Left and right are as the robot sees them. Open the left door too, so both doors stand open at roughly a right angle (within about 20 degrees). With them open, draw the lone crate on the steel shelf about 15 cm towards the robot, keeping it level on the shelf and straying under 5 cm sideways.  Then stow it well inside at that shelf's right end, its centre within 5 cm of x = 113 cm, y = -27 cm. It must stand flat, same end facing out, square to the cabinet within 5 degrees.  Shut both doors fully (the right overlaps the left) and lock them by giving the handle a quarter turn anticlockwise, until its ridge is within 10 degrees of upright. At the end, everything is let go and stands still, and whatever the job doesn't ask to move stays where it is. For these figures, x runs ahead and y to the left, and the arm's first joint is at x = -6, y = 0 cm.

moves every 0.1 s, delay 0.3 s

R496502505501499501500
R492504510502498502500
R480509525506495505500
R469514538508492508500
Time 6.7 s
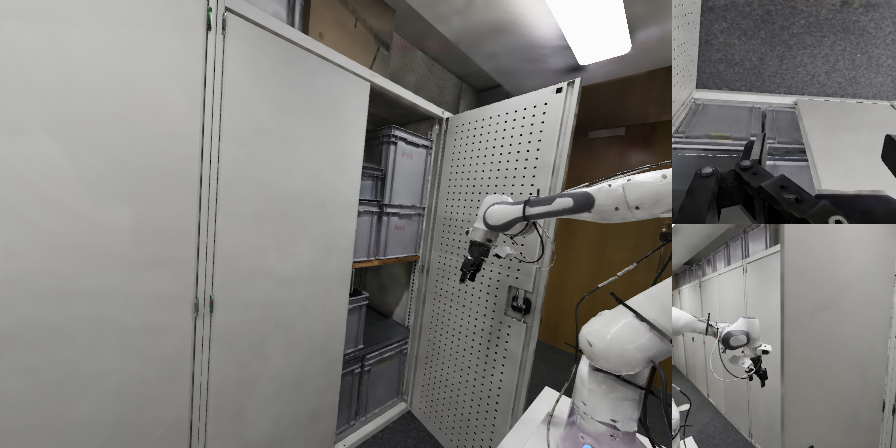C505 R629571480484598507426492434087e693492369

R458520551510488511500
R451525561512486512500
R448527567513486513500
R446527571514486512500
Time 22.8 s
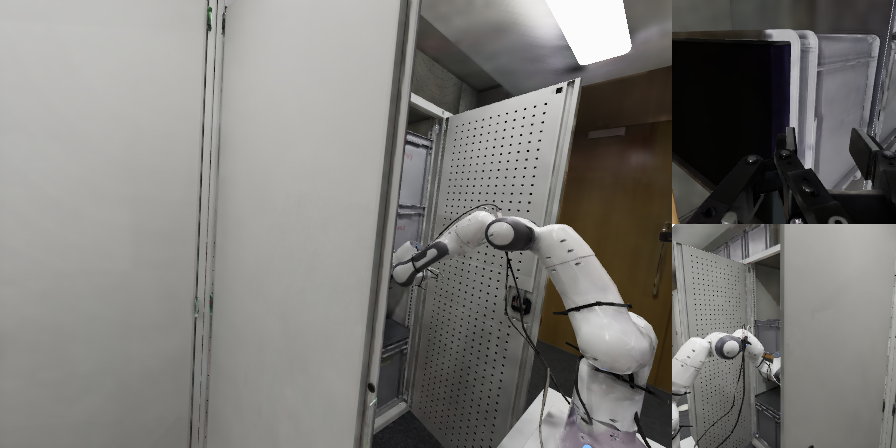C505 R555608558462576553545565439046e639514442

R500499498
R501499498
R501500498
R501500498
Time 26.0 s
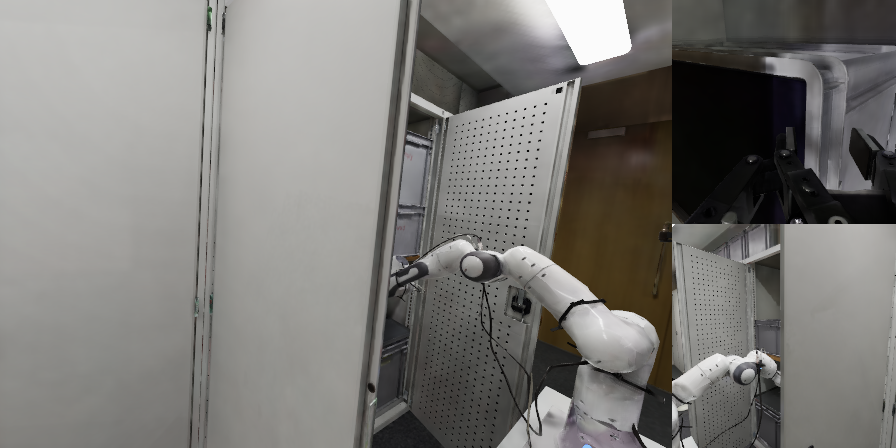C505 R547630580461576553544565438046e632546458

R494508504
R495508503
R495506503
R495503504
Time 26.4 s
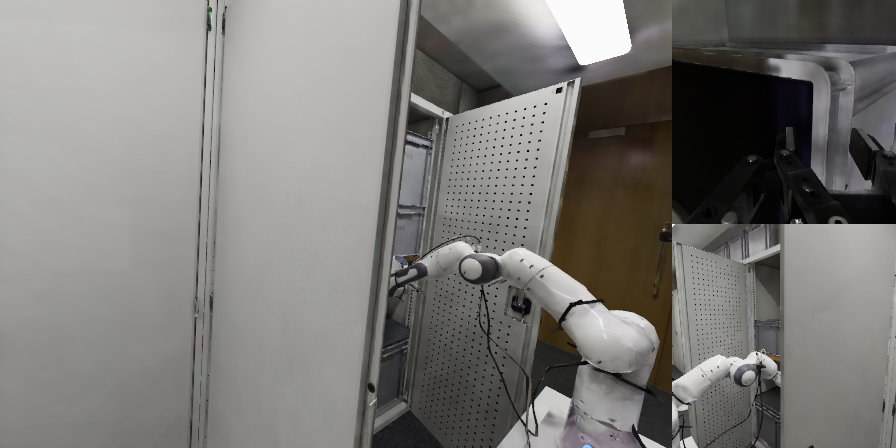C505 R546630581461576553544565438046e632548459

R497499503
R499497503
R500497501
R501498500
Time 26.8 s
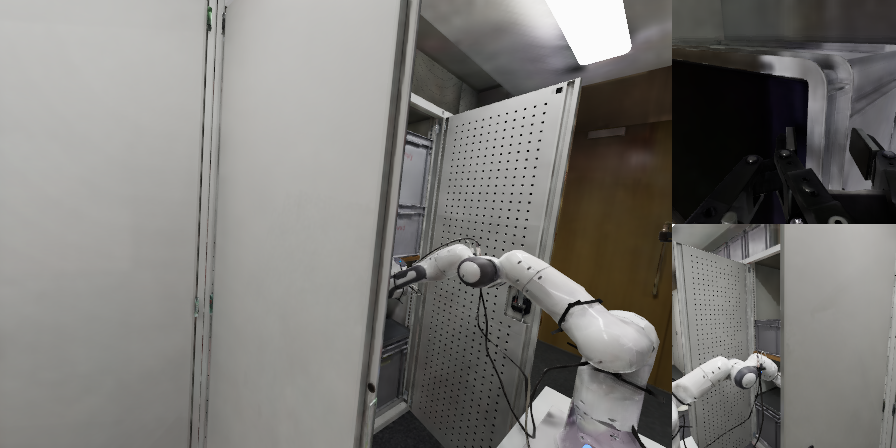C505 R545633581461576552545565439046e631551459

hold
R502500499
R502500499
R502500499
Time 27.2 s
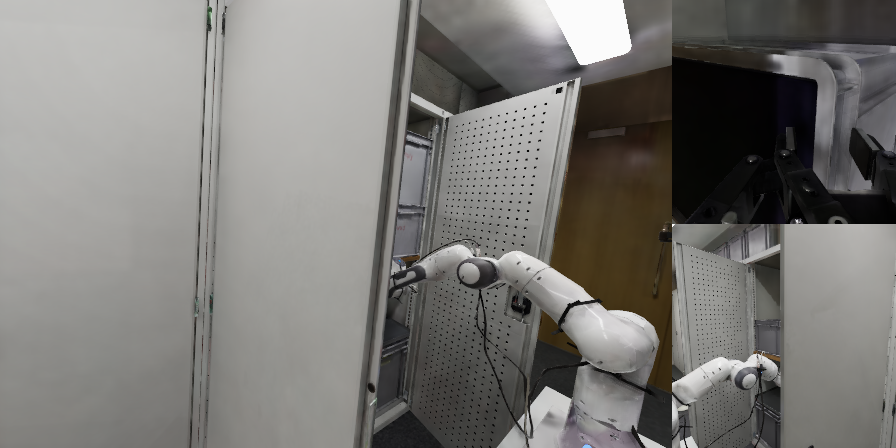C505 R544632582461576553545566439046e631552459

R502500499
R502500499
R502500499
R502500499
R502500499
hold
R501500498
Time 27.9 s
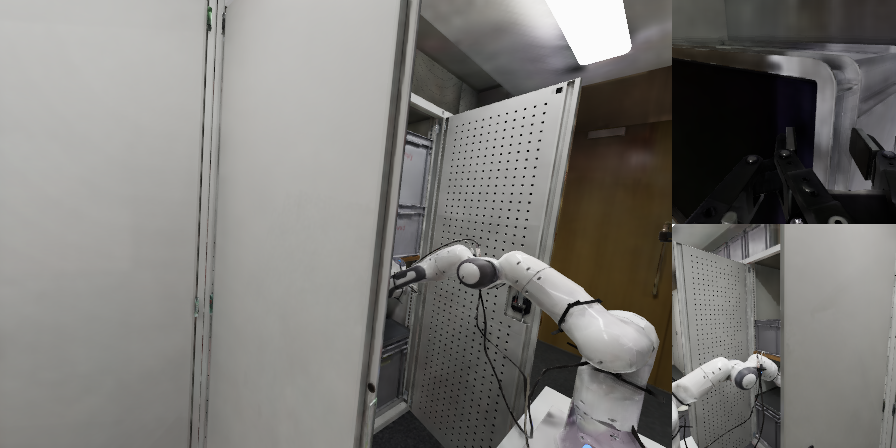C505 R544632582461576553545566439046e631552459

hold
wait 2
R500498499
R500498499
R500498499500500500460
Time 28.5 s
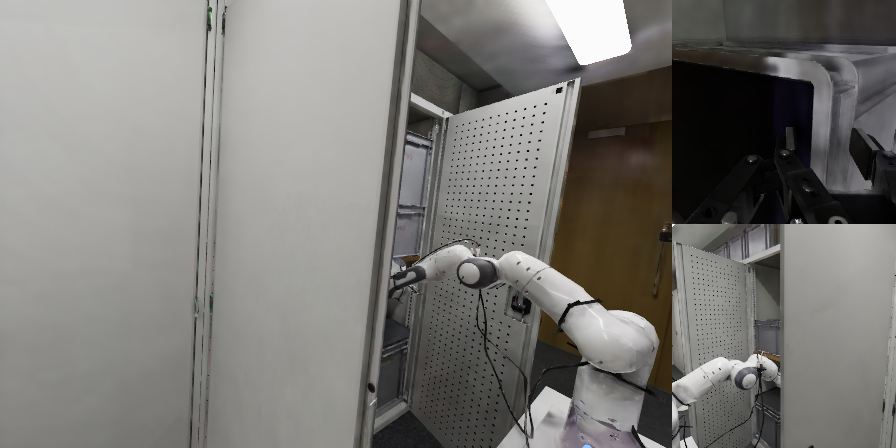C505 R545633582462576553545565439046e631552459

R500497499500500500460
R500498500500500500460
R500499500500500500467
R500500500500500500476
R501502500500500500485
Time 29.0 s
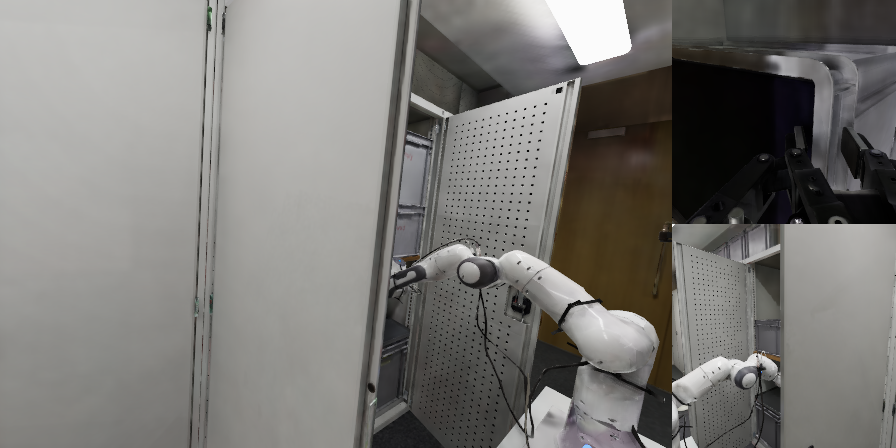C505 R545632582462576553545565439029e631551459

R501503500500500500486
R501503500500500500486
R501503500500500500486
R501503500
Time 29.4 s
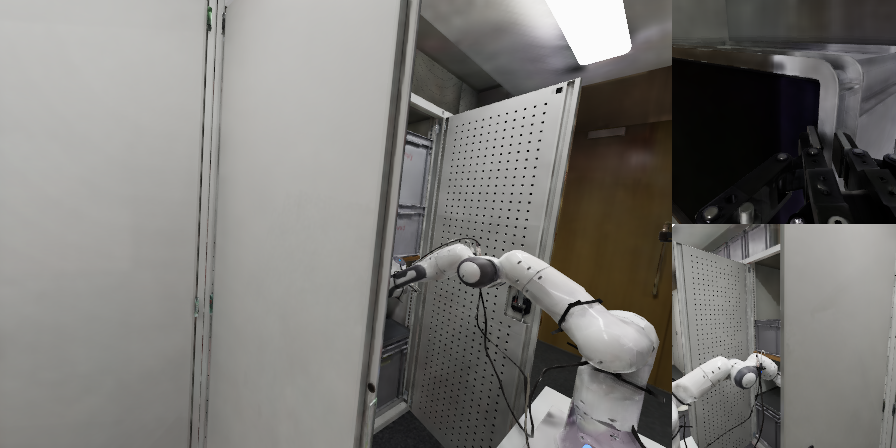C505 R544631582462576553545566439014e631550459

R501503500
R501503500
R501503500
R501492500
R501490500
R501488500
R501488500
R502488496
R504488493500501500490
R508488483500502500490
R511487474500504500490
R516487463499505500490
R519487454499506500490
R522487448499507500490
R524485445499507500490
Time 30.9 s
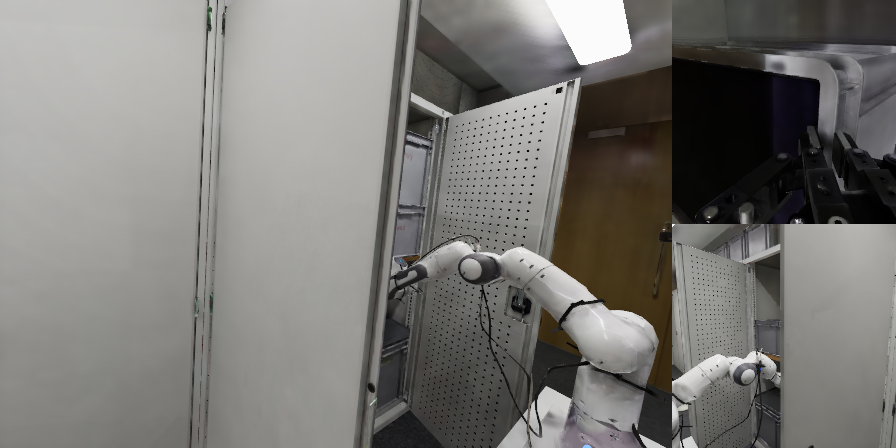C505 R546631578463575555543566438013e630544456

R524486443498508500490
R524487442498508500490
R522488445499507500490
R519490450499506501490
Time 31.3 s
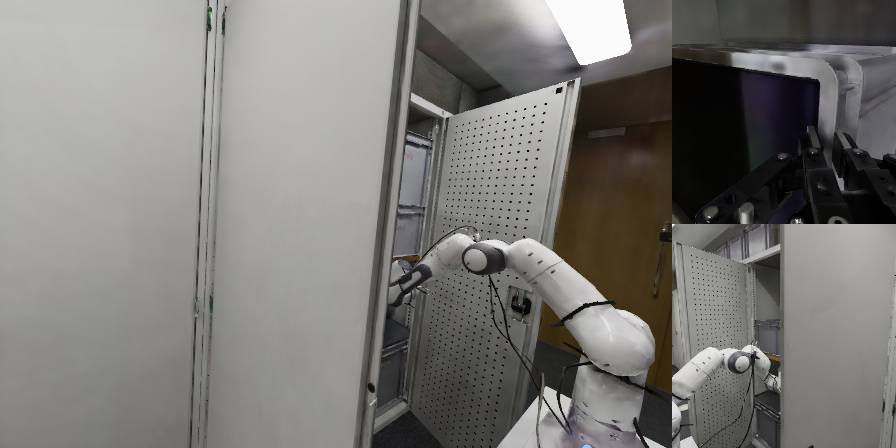C505 R551631565467575557539566436013e628533449

R515488457499505501490
R509488470499503501490
R506489476499503501490
R503489480
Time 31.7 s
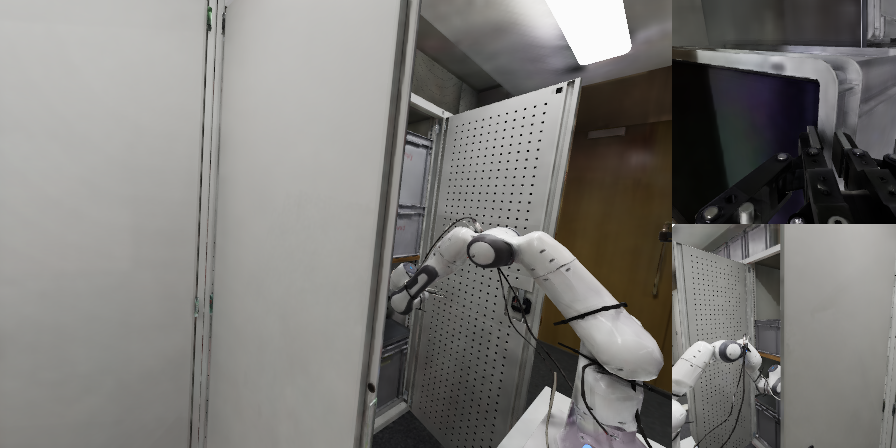C505 R557631554471576559536565433013e625525440

R501491482500502502490
R500491483
R499489484500502502490
R498488486
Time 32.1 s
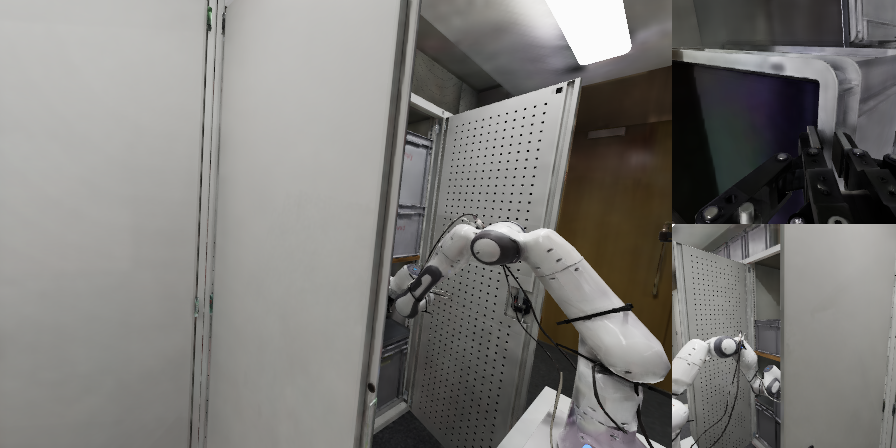C505 R561631547473576559534565432014e624520434

R497488486
R497490486
R496490488500501502490
R495490490
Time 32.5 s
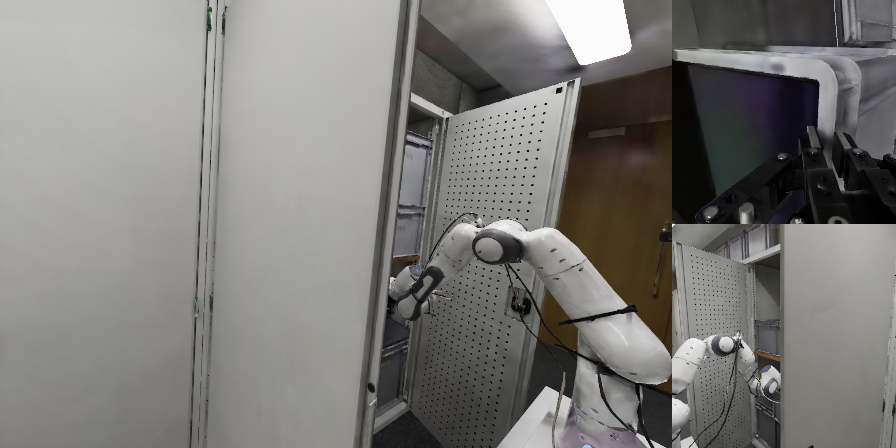C505 R562631544474576560533565432014e623519432

R494490493
R493490495
R492490496
R500500500500500500490
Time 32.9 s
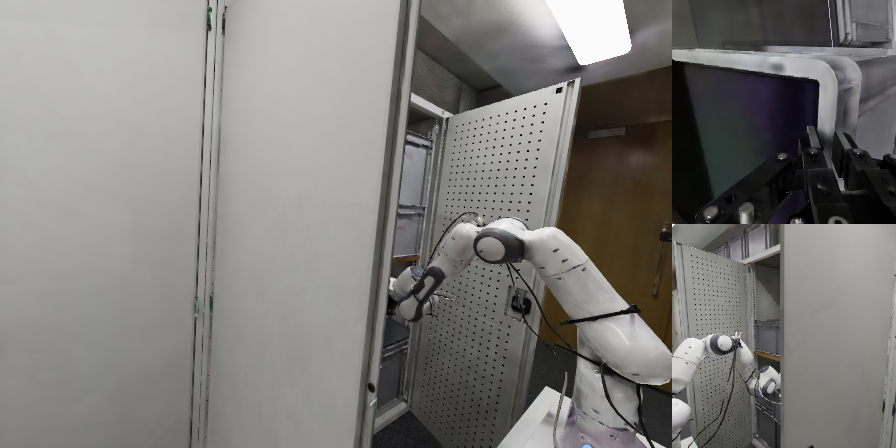C505 R563631542475576560532565431014e622518430

hold
hold
hold
hold
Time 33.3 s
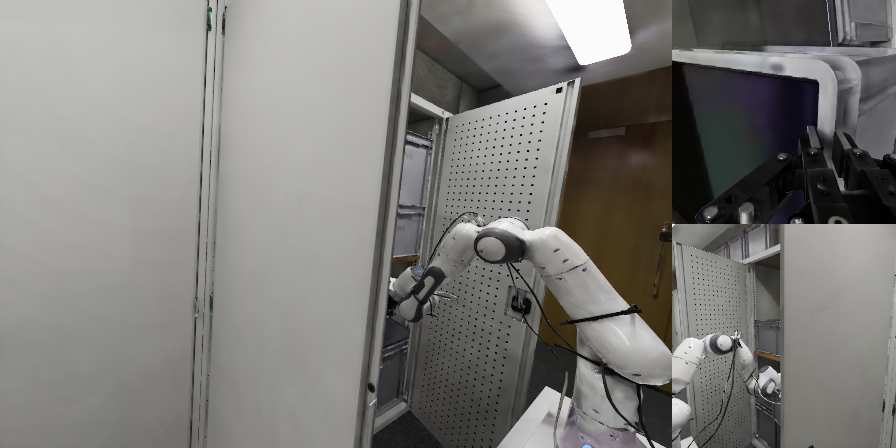C505 R563631541475576560532565431014e622518430

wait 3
R500500498
R499500495500501500490
R498500486500503500490
R497498479500505500490
R496499469500507500490
R494497464500507500490
R493498472500505500490
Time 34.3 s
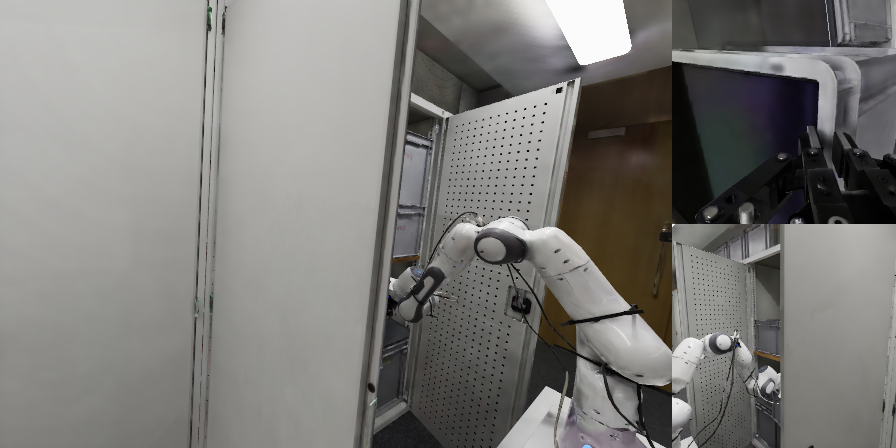C505 R563631540476576560530565430014e621518428

R492499474500505500490
R491498477500505500490
R491498478500505500490
R490499485500503500490
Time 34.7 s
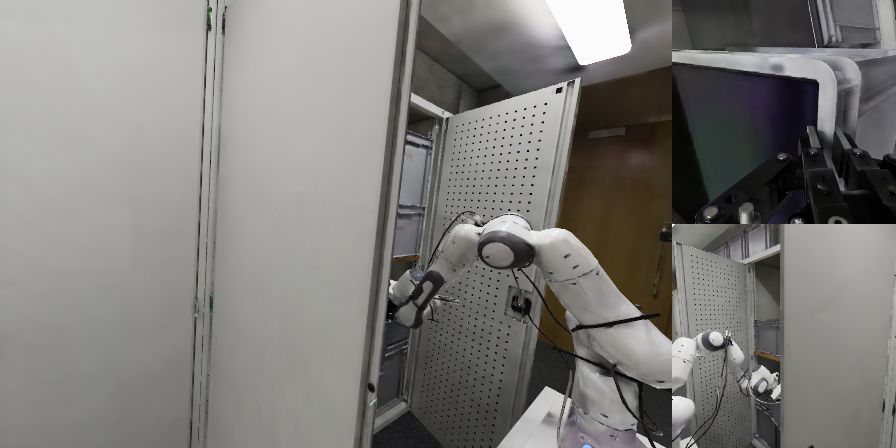C505 R564631531480576562525565429014e616517417

R489500488500502500490
R489501492501502500490
R488501492
R488501492501502500490
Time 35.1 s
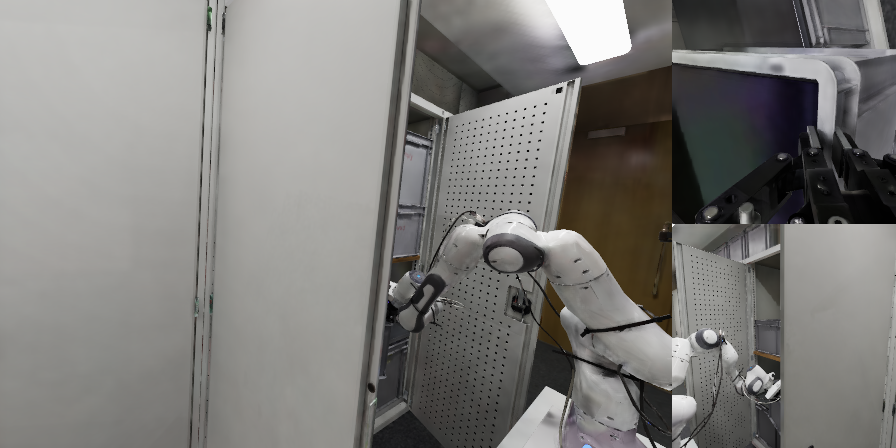C505 R564631524484576563522565427014e613516409

R488502491
R488502491501502500490
R488502491
R487502494
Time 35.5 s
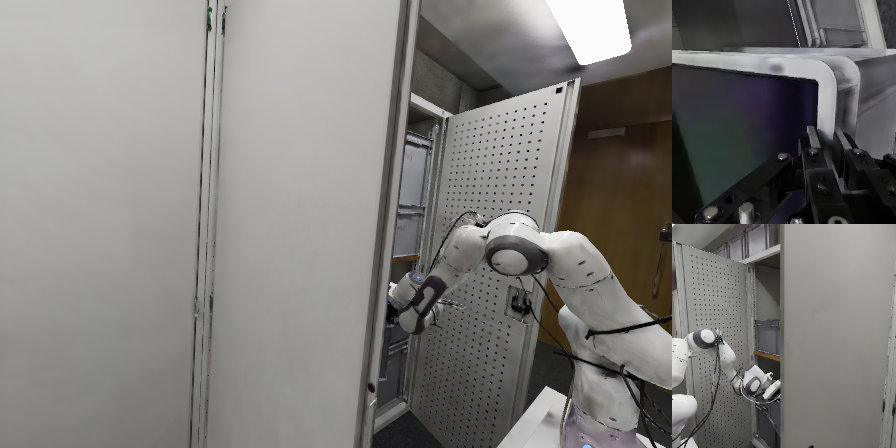C505 R564631521485576563520565426014e612517405

R488502496
R488503499
R488503500
R500500500500500500490
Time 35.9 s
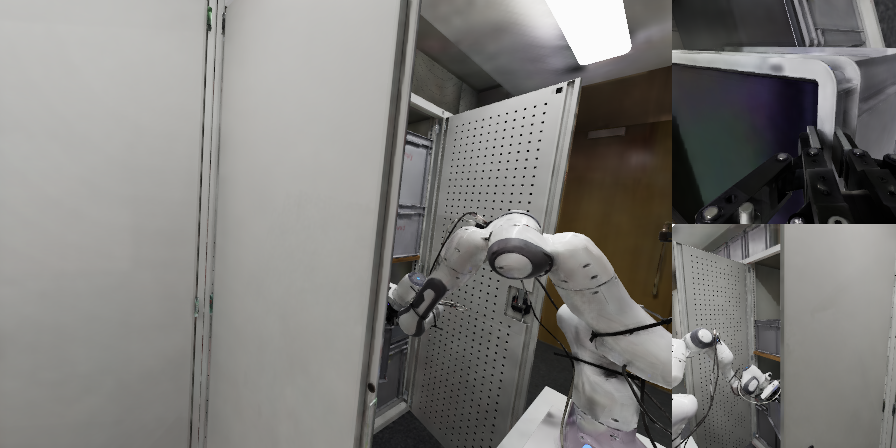C505 R564631519486576564518565426014e611517403

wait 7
R500498498500500500540
R501496496500500500540
R501489491500500500540
R496481486500498500540
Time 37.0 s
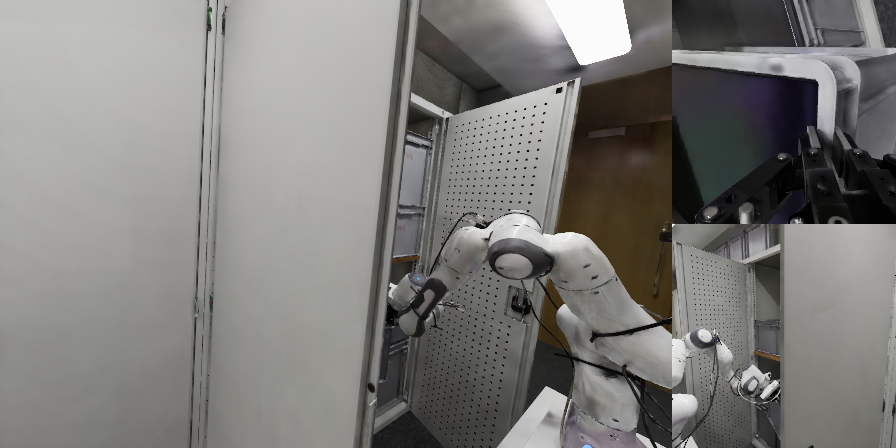C505 R564631519486576564518565426014e611517402

R482468481497498505540
R470460477494498510540
R450453477489499518538
R435448479486500525529
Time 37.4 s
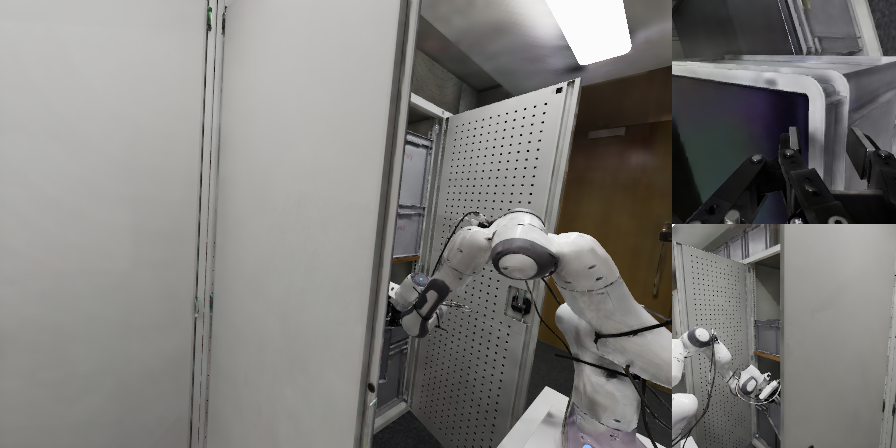C505 R567629517488576564516565426045e612515400

R419457487486503527520
R408465497487506526512
R402478507490508524500
R398491513492510521500
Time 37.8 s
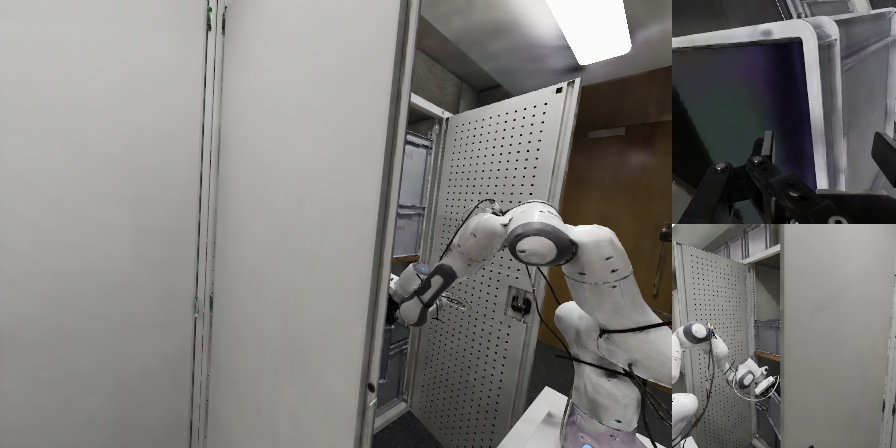C505 R556620509477579557504560420080e619508399

R395503516493511520500
R393511519494512519500
R391516521494513519500
R390517522495513519500
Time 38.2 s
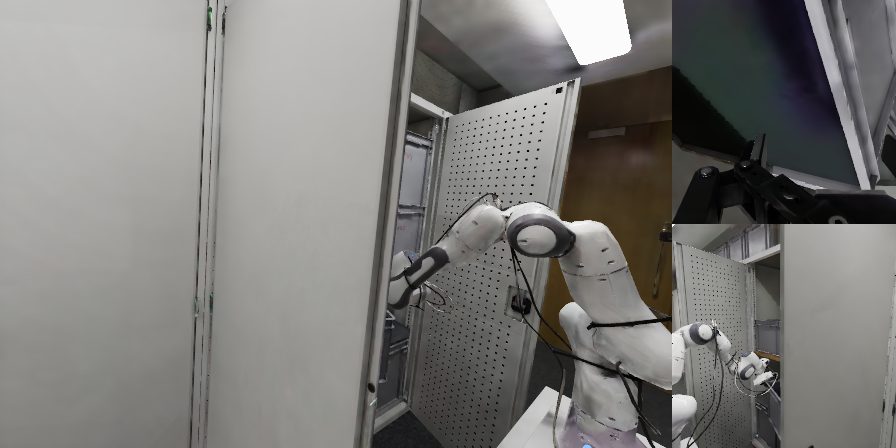C505 R533612507462578550482547414088e621508405

R389516522495512520500
R388516522495512520500
R403519524496509517500
R416523526498507514500
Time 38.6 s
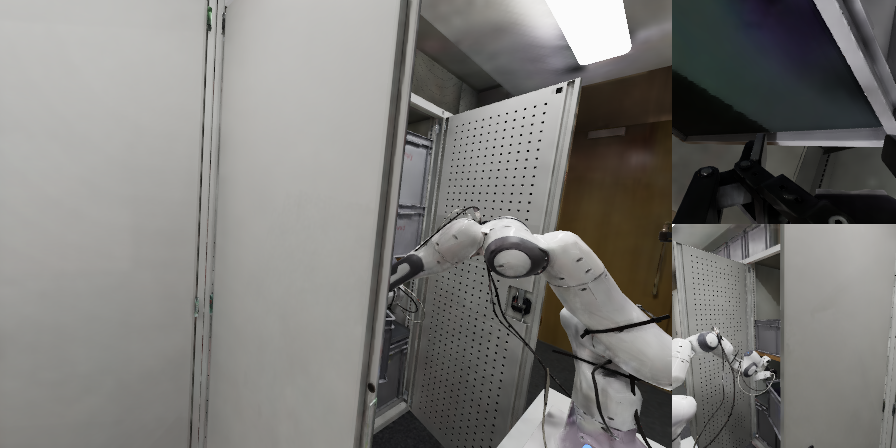C505 R506613509455574550461534415088e609522407

R440530528500503509500
R459535530501500505500
R472538530502498503500
R479537530502497502500
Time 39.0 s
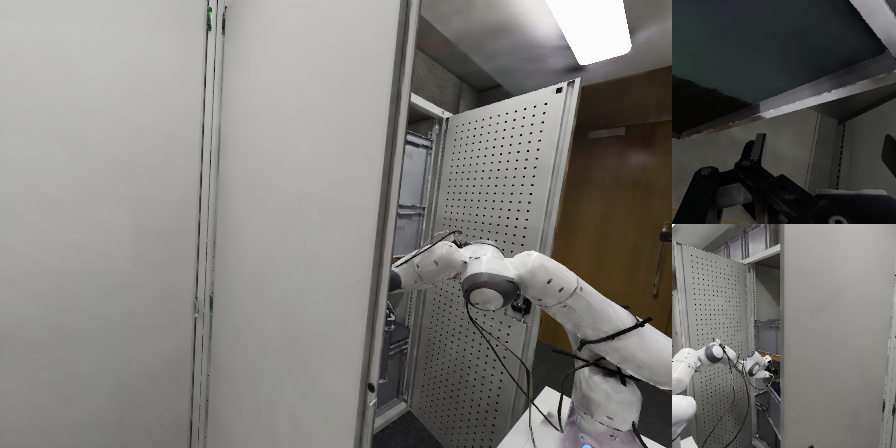C505 R484616513450570552446522419088e599542411

R482533525501497502500
R483529520501497501500
R484523513501496501500
R485518508502496501500
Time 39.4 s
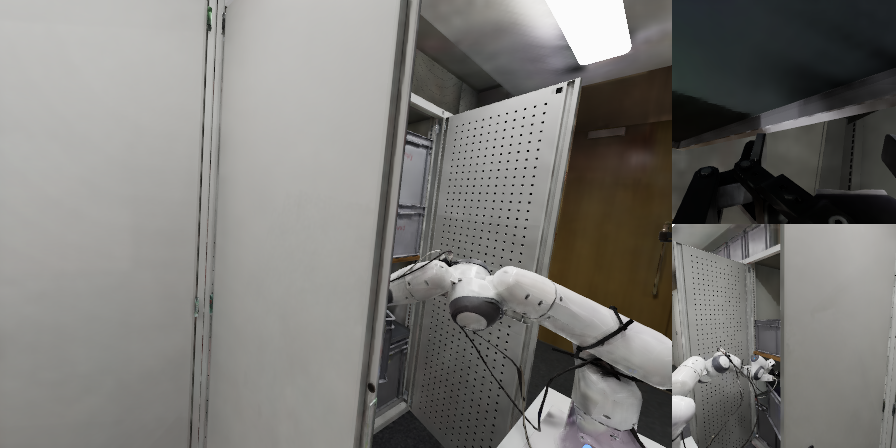C505 R479625521450568553443520420088e598557419

R487513504502496500500
R489511501502497500500
R491509500502497500500
R493508500502497499500
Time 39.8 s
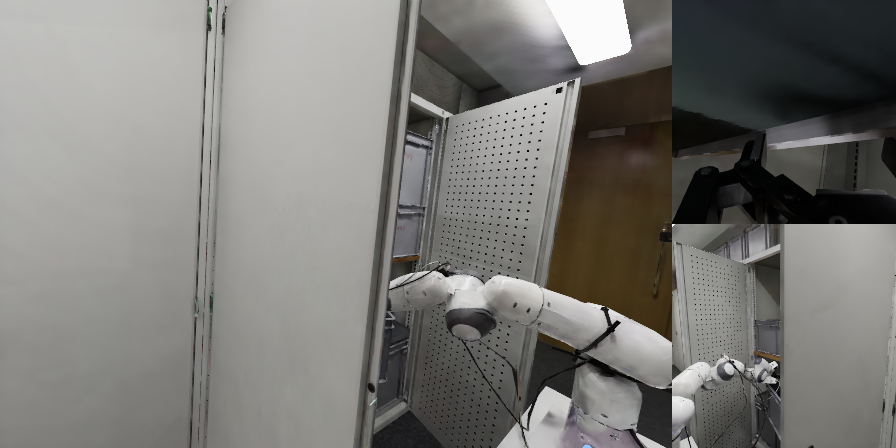C505 R477629526449568553443519420088e599567424

R495508501502497499500
R496509501502497499500
R495506501
R491499498
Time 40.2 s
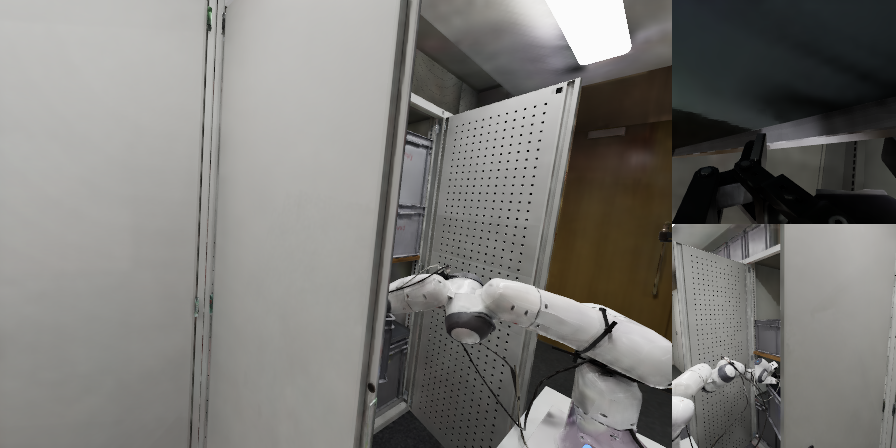C505 R476630526448568552444519420088e600570425

R492497497
R493496497
R494495497
R494494497
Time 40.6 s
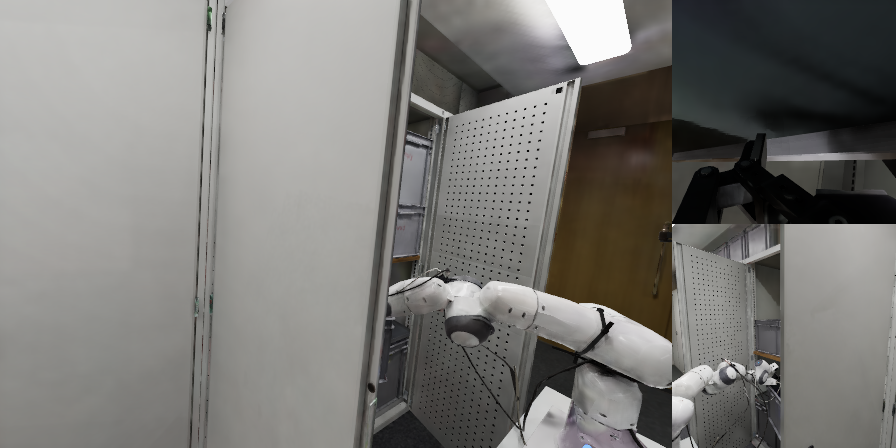C505 R476633527449568553445521419088e600572427

R495494497
R495494497
R495495497
R496496497
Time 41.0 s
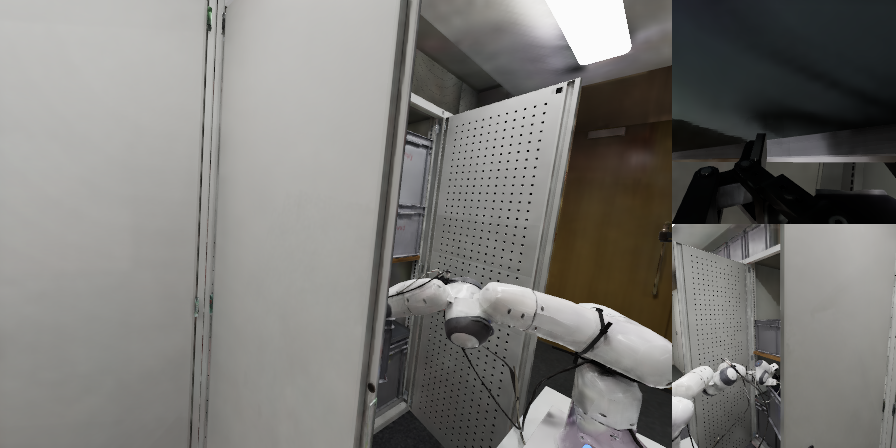C505 R476633527448567553445521419088e601573427

R498498498
hold
hold
hold
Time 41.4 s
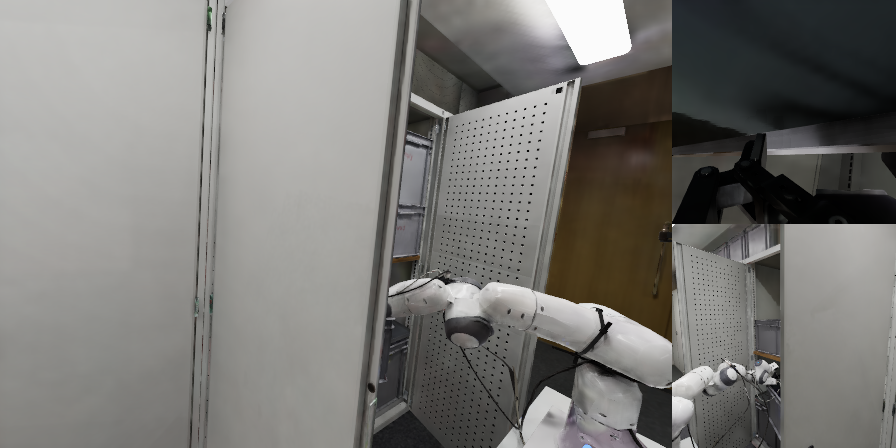C505 R475632526447567553446521419088e601574428

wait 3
R501499501
R502500503
R506501509500501500500
R509502514
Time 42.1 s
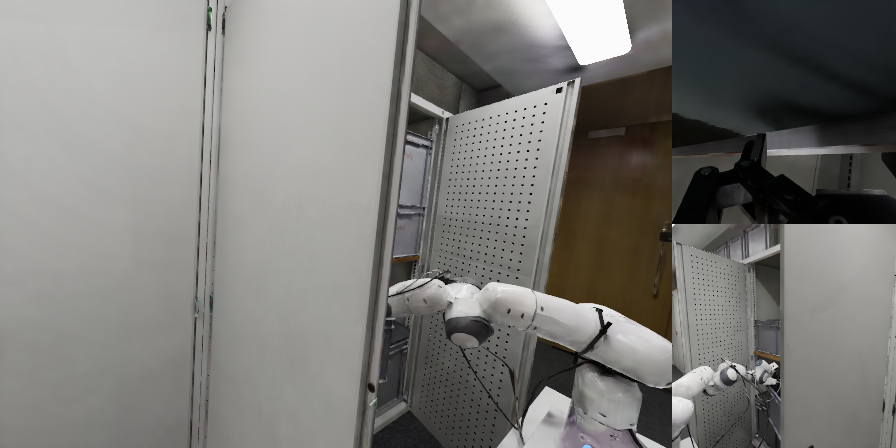C505 R475632526447567552446521419088e601574428

R513501521500502500500
R516501525
R524503534500503499500
R532505543500503499500
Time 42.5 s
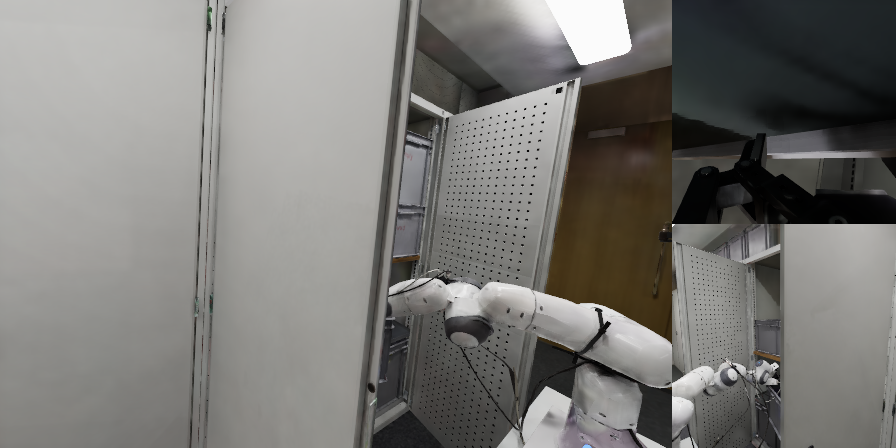C505 R476632528447567552445520419088e601574429

R532507541501503498500e510503517
R541507551501504498500
R545510554501505497500
R540512545501504497500e511501518
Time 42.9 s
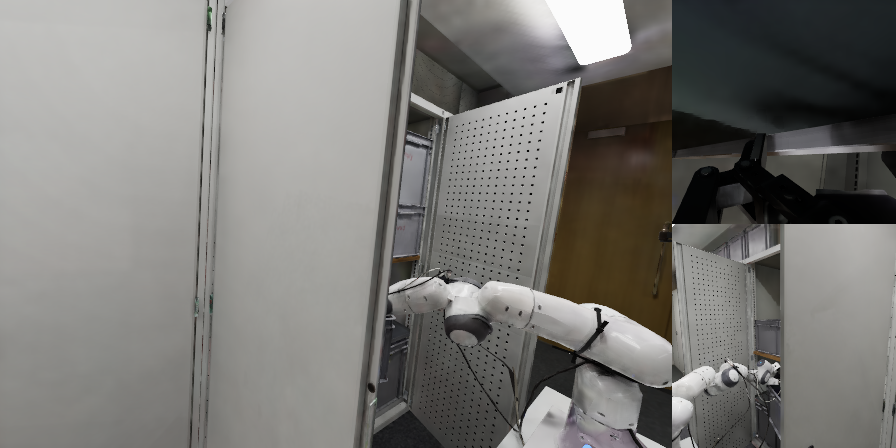C505 R478631532446567552444518419088e602574431

R550512555501505496500
R554513558502505496500
R546514546501504496500
R548514545501504496500e511497516
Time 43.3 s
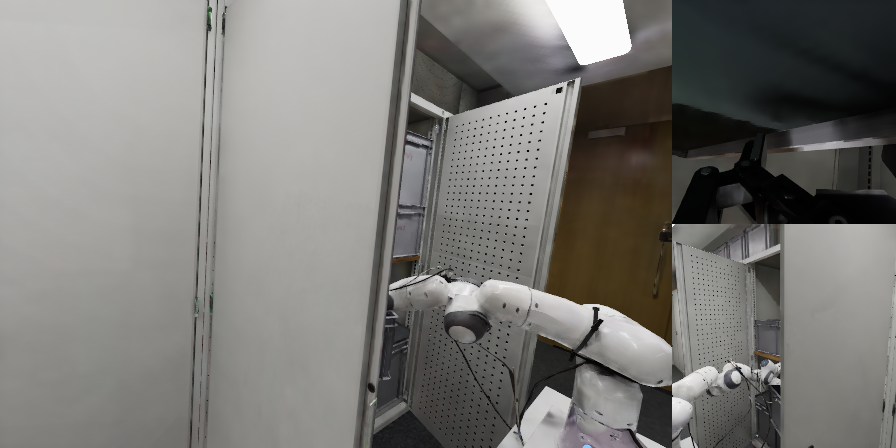C505 R483630539447566553442517420088e605575434

R557514556501505496500
R552515549501505495500
R543514537501504495500e508495512
R547515540501504496500
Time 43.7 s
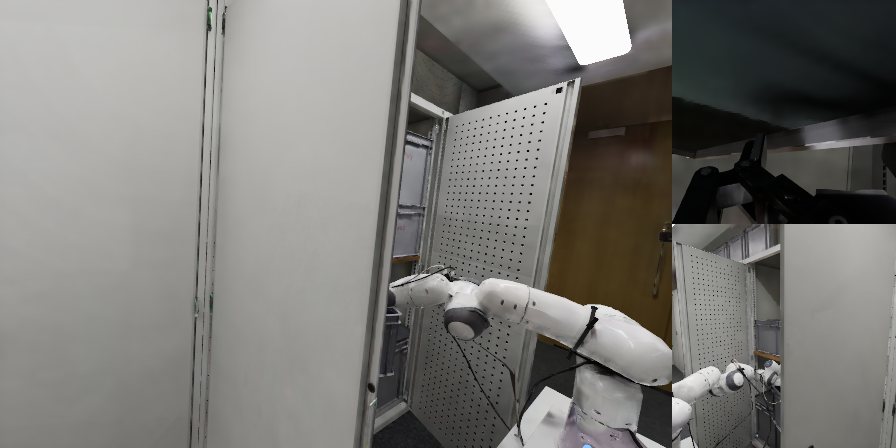C505 R489629547447566554441517421088e607575438

R552514544500505496500
R546513537500504496500
R548513537500505495500
R549512537500505495500
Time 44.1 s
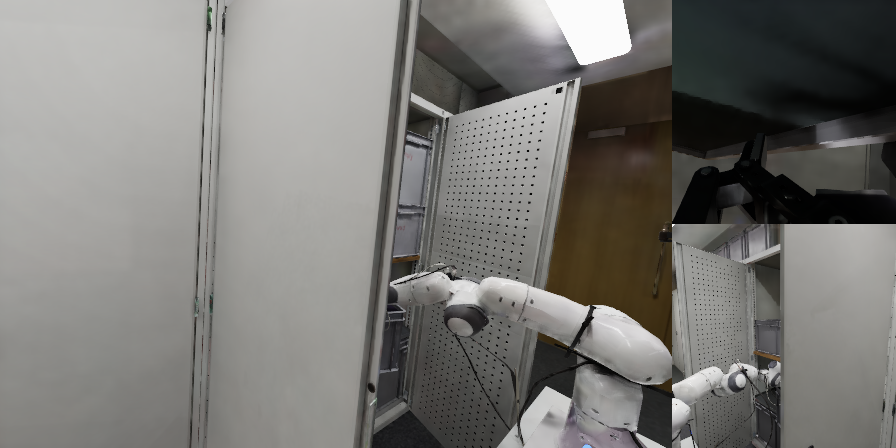C505 R496629556449565556439518423088e610575441

R542511529499504496500
R548512533499504496500e509486511
R559512542499505495500
R556513540500505495500
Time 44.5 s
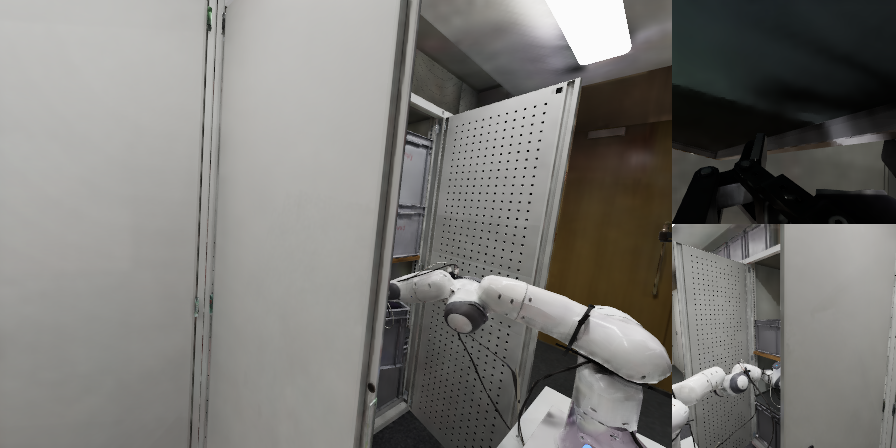C505 R503629564450565557437518424088e612574445

R560515540500505495500e512487514
R559515539500505494500
R563516542500506495500
R551516531499505495500
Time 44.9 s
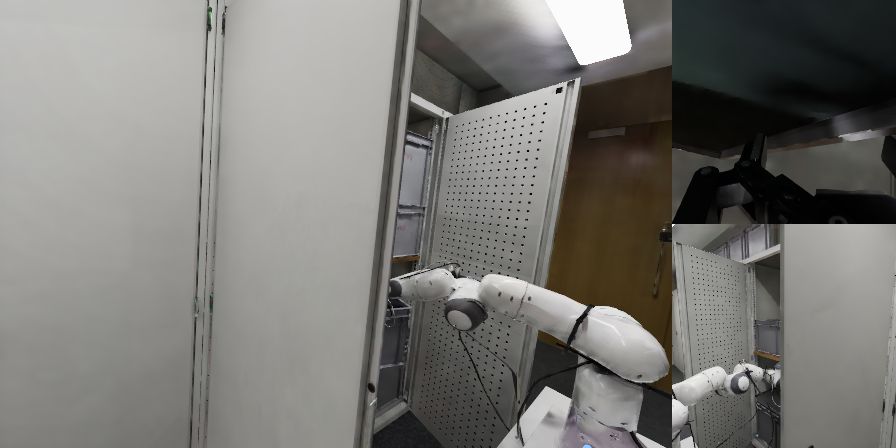C505 R507628568450565557437518425088e614574447

R548515527499505496500
R549516527499504496500
R543516521499504496500
R549516526499504496500
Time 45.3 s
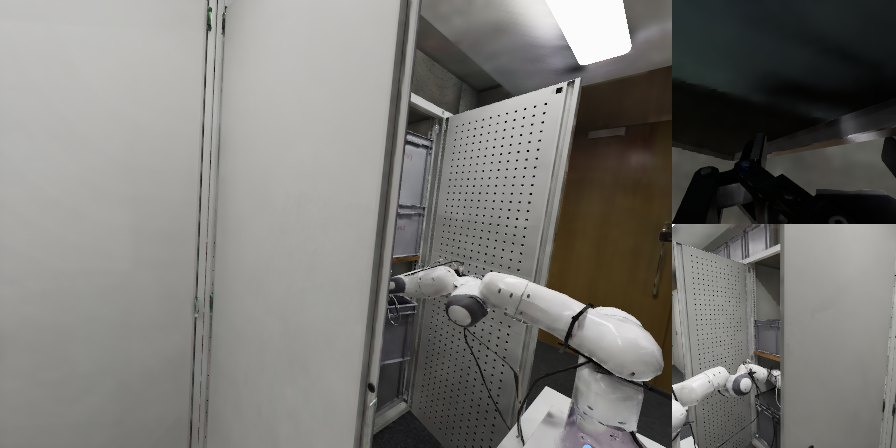C505 R520628579453565560434519427088e618573450

R558516531499505496500e514488512
R559516531499505496500
R565516535499506495500e516488514
R571517538499506495500
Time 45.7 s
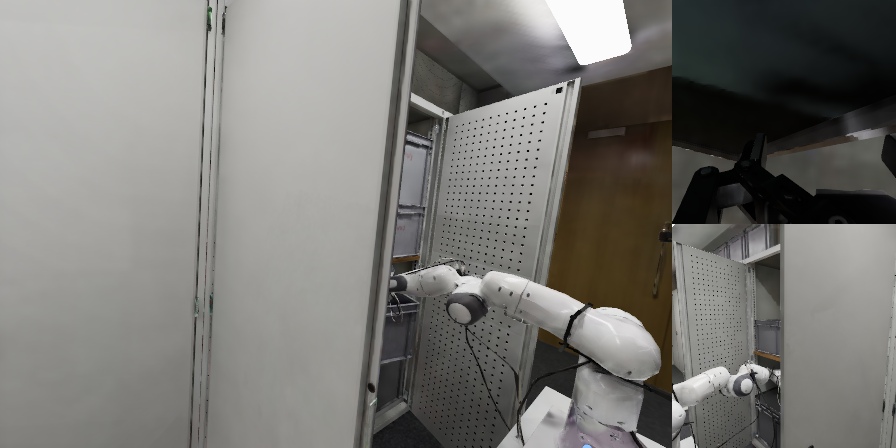C505 R523627582453565560433518428088e619573452

R560519529498505495500
R545515518498503497500
R528509509498502498500
R521506506
